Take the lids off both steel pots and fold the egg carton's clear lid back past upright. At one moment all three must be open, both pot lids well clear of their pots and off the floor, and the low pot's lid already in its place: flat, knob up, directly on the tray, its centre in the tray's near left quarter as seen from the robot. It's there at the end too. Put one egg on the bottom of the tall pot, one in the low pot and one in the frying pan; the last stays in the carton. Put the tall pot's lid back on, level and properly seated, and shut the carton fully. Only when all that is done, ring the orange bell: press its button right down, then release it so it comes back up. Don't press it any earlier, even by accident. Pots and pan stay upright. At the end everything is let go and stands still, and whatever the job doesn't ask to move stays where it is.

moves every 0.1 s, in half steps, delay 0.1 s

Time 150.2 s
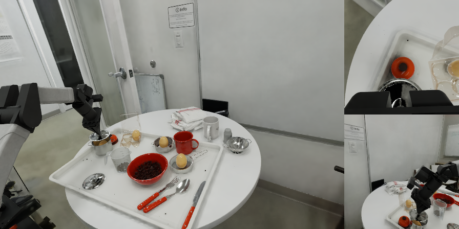C525 R397615456506585553600498492002

R501502496
R499502496
R499502496
R499502496
R501502496
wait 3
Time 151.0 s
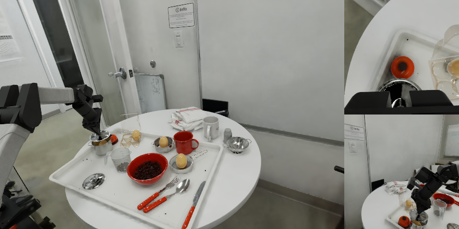C525 R397615455506585552600498492002

R500504498498500502499
R500510498
R499514496496500501499
R499520494
R499520494
R499526492494500501499
R499528494494500501499
R499526496494500501499
R499524496494500501499
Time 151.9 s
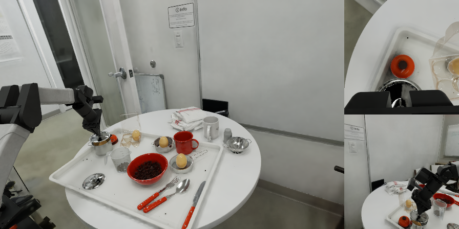C525 R397617455506586551600498492002

R499522496
R498516498
R498512498
R498512498
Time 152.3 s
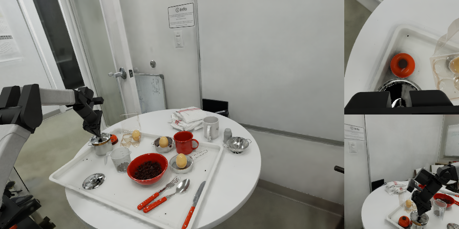C525 R397618454506586551600498492002

R500510498
R500504500
hold
R500492502
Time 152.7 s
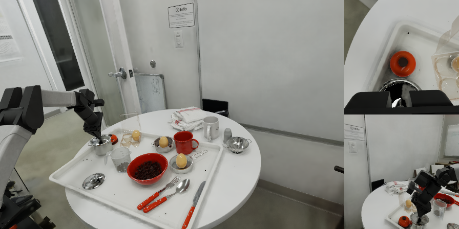C525 R397620454506587549600498492002

R498496498
R499500496
R499502496
R499502496
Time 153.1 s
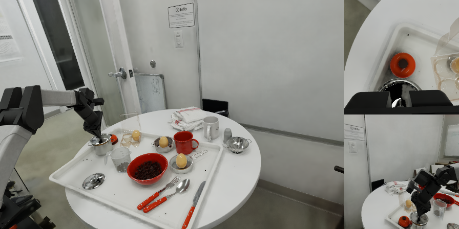C525 R397619454506587550600498492002

hold
hold
hold
R500500498500502500527
R498500498500500500527
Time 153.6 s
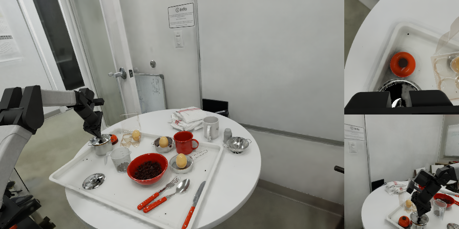C525 R397619454506587549600498492006

R500500500500500500523
hold
hold
hold
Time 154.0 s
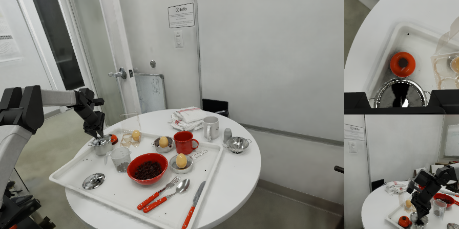C525 R397619454506587549600498492029

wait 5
R499476504504500499500
R501454508510500499500
R501434506512500500500
R499416504516502498500
R499408496518500499500
R499406492518500499500
R499414494520500499500
